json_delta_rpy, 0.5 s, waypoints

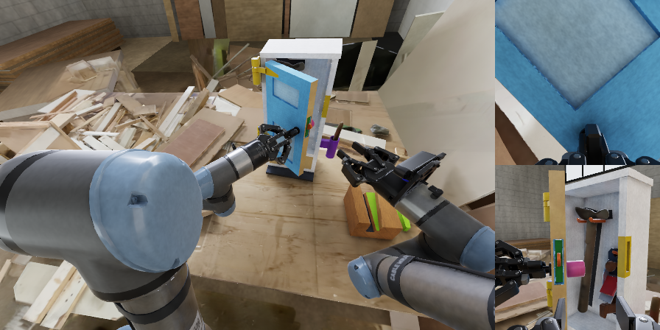R 499 -153 332, 80 60 0, 60 -80 1, 51. L 563 -3 330, 70 -72 0, 54 52 66, 13. Camera 73 6 734, 65 19 -74, 17 -98 -10

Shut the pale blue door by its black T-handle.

{"right": {"position": {"x": -0.3, "y": -0.1, "z": -0.1}, "rotation": {"roll": -0.1, "pitch": 0.5, "yaw": -0.2}, "grip": 0.57}, "left": {"position": {"x": 20.0, "y": -19.4, "z": 0.2}, "rotation": {"roll": -36.5, "pitch": 31.2, "yaw": -2.5}, "grip": 0.00}}
